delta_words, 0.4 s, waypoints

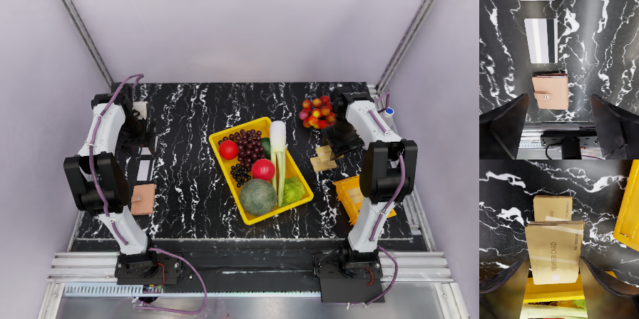R 307 864 538, 22 97 6, 28 -1 -96, 55. L -334 823 514, 1 98 18, 100 -1 1, 71. Camera 963, -1 86 50, 100 1 0

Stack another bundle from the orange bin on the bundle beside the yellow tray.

R left 7 down 31 away 11 tipnear 1 cw 3 tipright 1 close 10 L right 0 open 1
